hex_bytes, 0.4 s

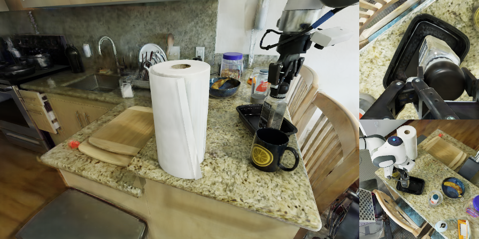R 310 218 518, 1 100 -1, -83 0 -55, 53. Camera 388, -2 52 85, 100 3 0

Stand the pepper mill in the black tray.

7FC80687280080080095F
